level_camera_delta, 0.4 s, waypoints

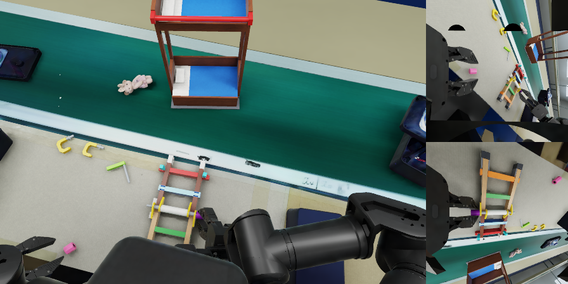R -29 841 125, -32 80 52, 16 -49 86, 20. L -421 817 33, 57 71 41, 58 0 -81, 49. Camera 881, 0 92 39, 100 0 0

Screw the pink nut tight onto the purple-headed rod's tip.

R500500500500500500480 L505529503500500500501
